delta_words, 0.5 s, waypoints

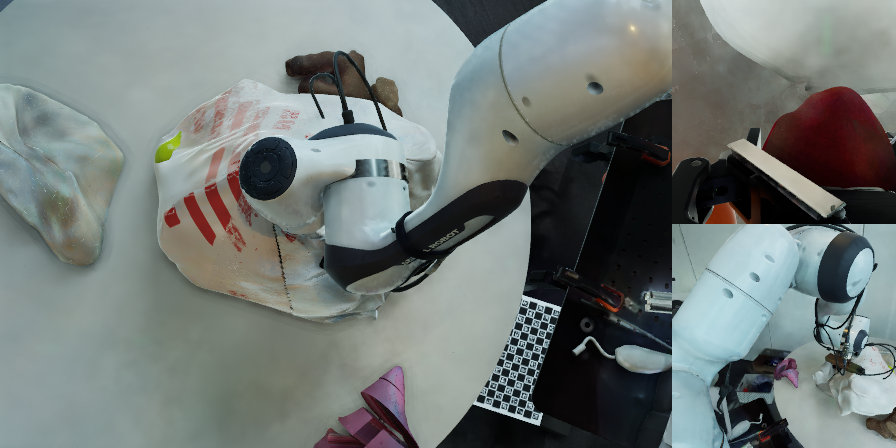R 12 1005 163, 24 97 -5, -11 -2 -99, 88. Camera 1045, 0 98 18, 100 0 0

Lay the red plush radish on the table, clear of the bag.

R left 11 down 10 away 2 tipaway 1 tipleft 1 close 54
